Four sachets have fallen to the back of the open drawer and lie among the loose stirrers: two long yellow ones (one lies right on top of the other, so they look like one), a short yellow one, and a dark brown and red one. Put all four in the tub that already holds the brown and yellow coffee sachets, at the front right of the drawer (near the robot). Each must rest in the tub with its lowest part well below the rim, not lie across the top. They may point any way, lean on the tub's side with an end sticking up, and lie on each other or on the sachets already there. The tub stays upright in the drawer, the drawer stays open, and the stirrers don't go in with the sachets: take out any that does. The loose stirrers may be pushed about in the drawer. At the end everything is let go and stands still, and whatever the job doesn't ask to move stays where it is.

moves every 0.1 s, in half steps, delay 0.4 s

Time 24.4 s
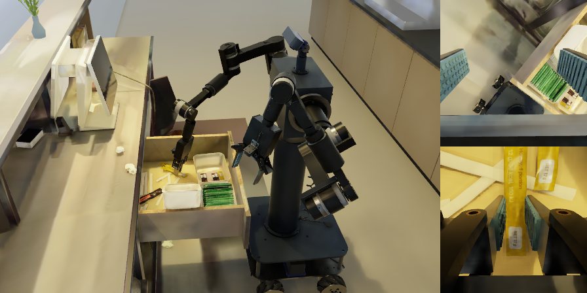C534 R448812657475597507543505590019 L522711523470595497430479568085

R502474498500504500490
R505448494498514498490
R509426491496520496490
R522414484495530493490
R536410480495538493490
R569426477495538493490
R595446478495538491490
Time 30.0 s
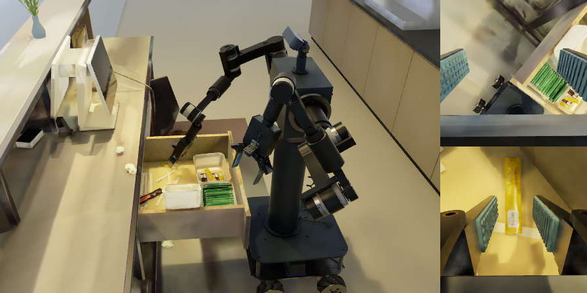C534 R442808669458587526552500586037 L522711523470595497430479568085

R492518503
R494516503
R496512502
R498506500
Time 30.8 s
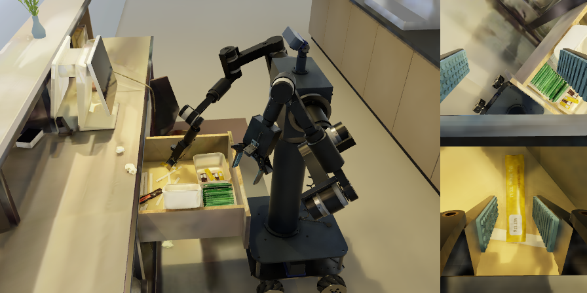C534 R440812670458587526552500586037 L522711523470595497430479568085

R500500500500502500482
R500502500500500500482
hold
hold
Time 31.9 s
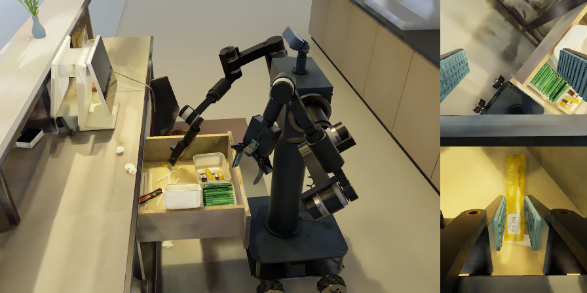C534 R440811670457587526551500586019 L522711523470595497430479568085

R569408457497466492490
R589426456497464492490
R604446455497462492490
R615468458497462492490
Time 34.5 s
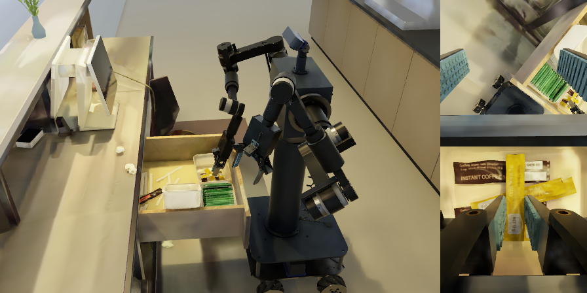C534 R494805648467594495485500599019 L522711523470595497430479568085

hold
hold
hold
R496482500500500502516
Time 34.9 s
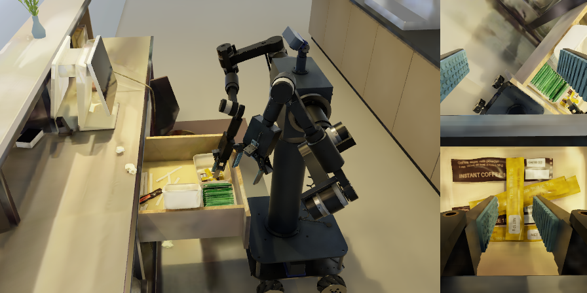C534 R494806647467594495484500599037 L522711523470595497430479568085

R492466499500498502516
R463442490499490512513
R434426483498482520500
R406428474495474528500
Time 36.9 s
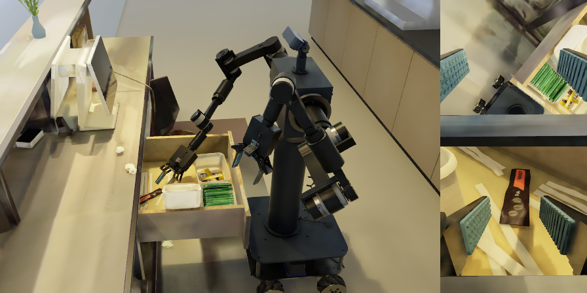C534 R432806624440550438426496568051 L522711523470595497430479568085

hold
R500508498
R501518494
R499518494
R497516494
R497510494
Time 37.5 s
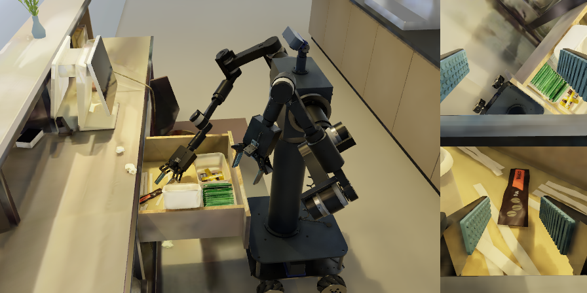C534 R432807624440550438426496567051 L522711523470595497430479568085

R498508496
R498504498500500500460
R500502500500500500460
R500500498500500500460
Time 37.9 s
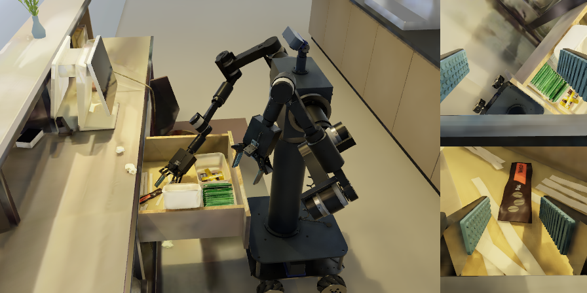C534 R432810623440550438426496567051 L522711523470595497430479568085

R500500500500500500470
R500500500500500500470
R500500502500500500470
hold
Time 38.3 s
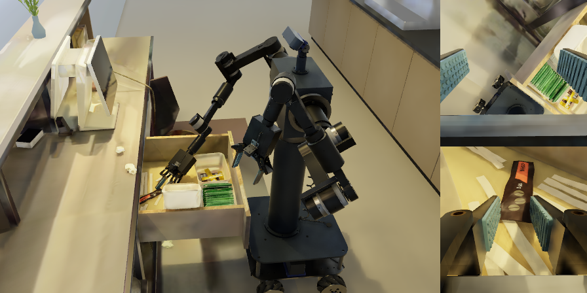C534 R431810622440550437426496567031 L522711523470595497430479568085

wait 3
R505490507
R513480513502502498490
R530462536507500495490
R546446553509498493490
R555440570509492491490
R560438577509486491490
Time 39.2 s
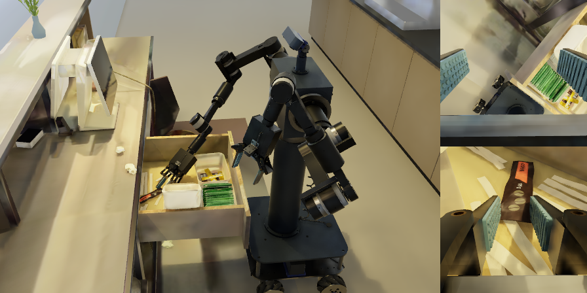C534 R433809623440550438426496567031 L522711523470595497430479568085

R554444572507484491490
R550452562505482492490
R543462549505482492490
R540468539505482492490
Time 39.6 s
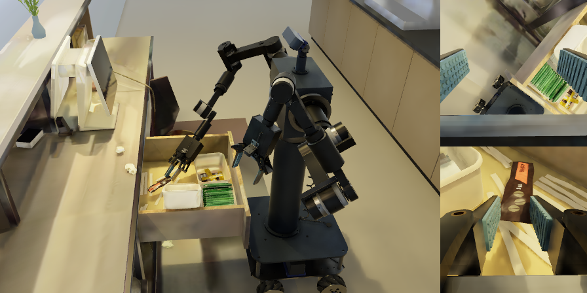C534 R444798634446557438422495563031 L522711523470595497430479568085

R543470529505478492490
R544472525505476492490
R548472521505472492490
R552472520505468494490
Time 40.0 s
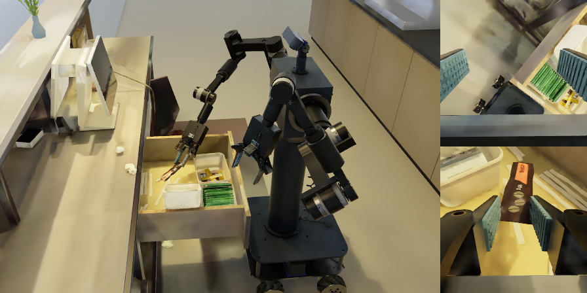C534 R454789645459563434413495550031 L522711523470595497430479568085

R566470519507458493490
R580468523511448493490
R582472519513448493490
R580480519513450495490
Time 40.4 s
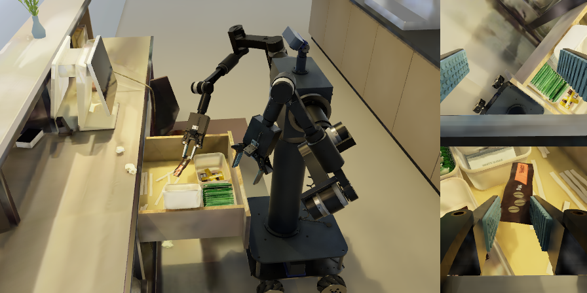C534 R464783650476568430405496530031 L522711523470595497430479568085

R557488512510462499490
R535496508506476499490
R516498502502488500490
R504500500
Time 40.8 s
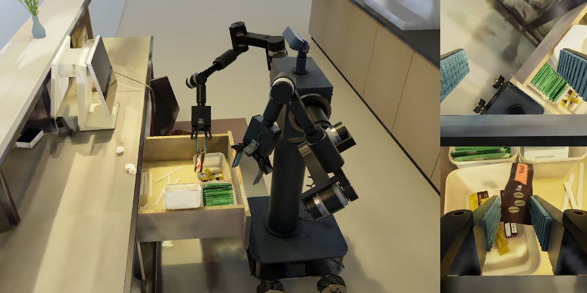C534 R481778655505574433400499492031 L522711523470595497430479568085

hold
hold
R500514500
R500526500
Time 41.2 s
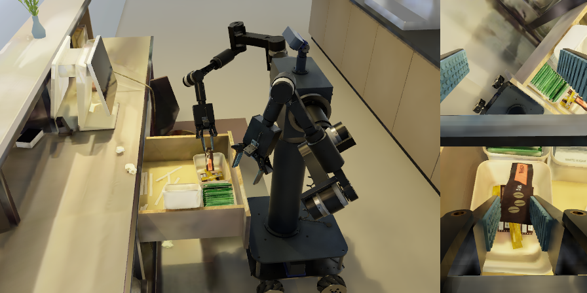C534 R488777657515576437403500476031 L522711523470595497430479568085

R502552500
R502574500
R502574500
R502566500
R502548500
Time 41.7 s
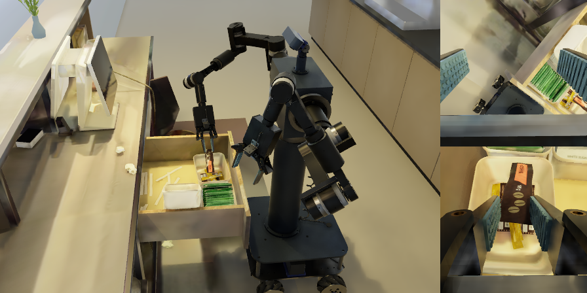C534 R488781657515576437403500476031 L522711523470595497430479568085

R502532500
R500514500500500500521
R500504500500500500521
R500500500500500500520
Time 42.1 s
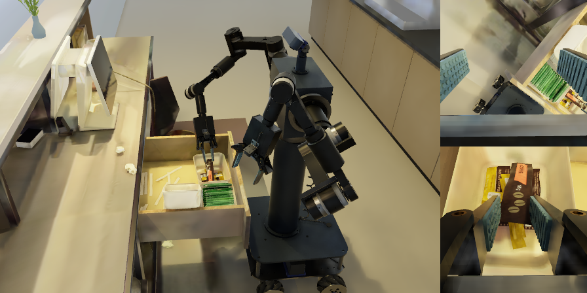C534 R488795657515576437403500476031 L522711523470595497430479568085

R500500500500500500508
hold
hold
hold
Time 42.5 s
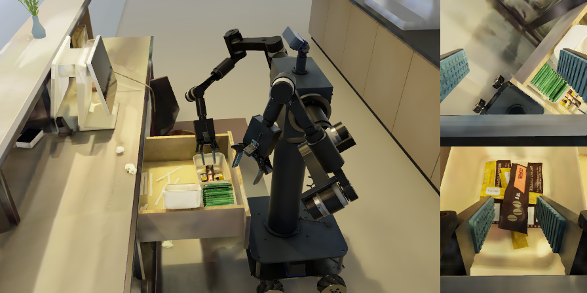C534 R488798657515576437403500477046 L522711523470595497430479568085

hold
hold
hold
R500480500502502500500
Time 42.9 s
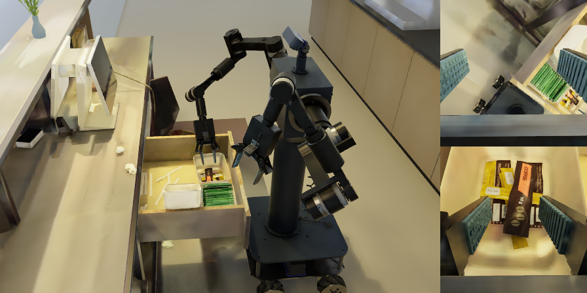C534 R488798657515576437403500477049 L522711523470595497430479568085

R498462502
R485434529504520500500
R472412553508538501500
R467414563512542503500
R460422568512546503500
R470444553508534503500
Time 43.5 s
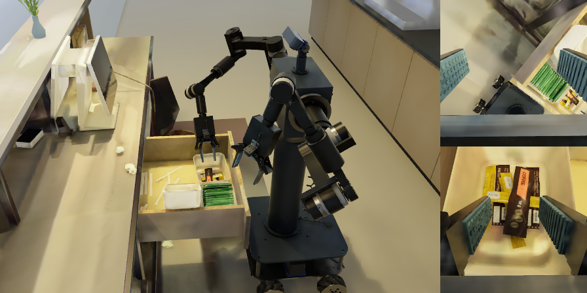C534 R488792658513577438402501480049 L522711523470595497430479568085

R480462536506522503500
R492482517504510500500
R498494504
hold
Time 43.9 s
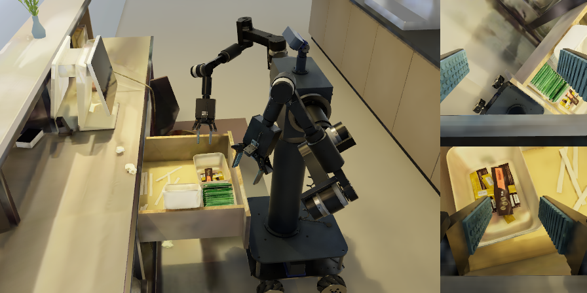C534 R481776670494582443401501512049 L522711523470595497430479568085

hold
hold
hold
hold
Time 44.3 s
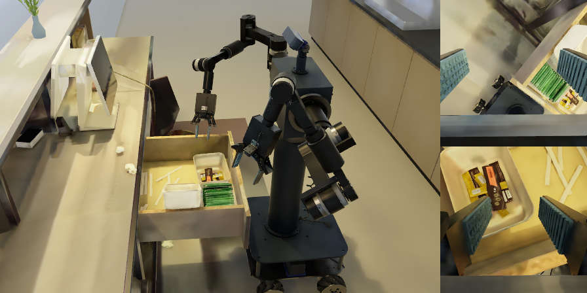C534 R479772673490583445402500519049 L522711523470595497430479568085

hold
hold
hold
hold
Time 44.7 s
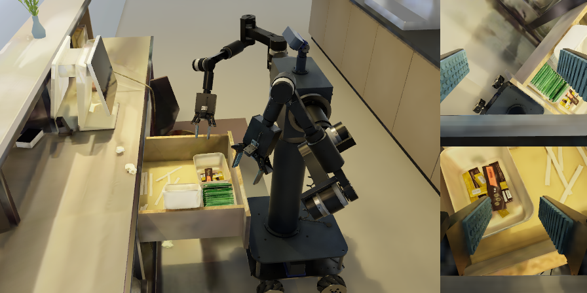C534 R479772673490583445402500519049 L522711523470595497430479568085

hold
hold
hold
hold
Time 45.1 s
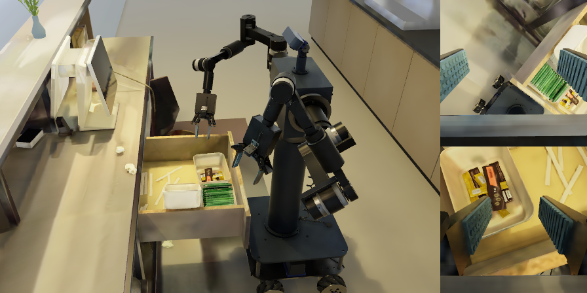C534 R479772673490583445402500519049 L522711523470595497430479568085

hold
hold
hold
hold
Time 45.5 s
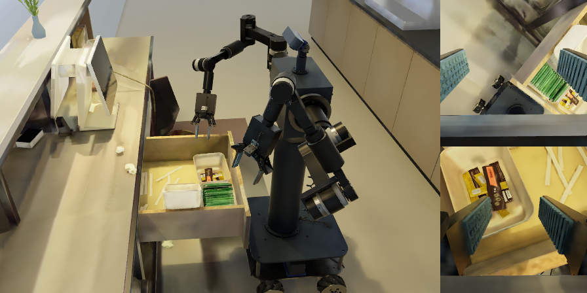C534 R479772673490583445402500519049 L522711523470595497430479568085

done
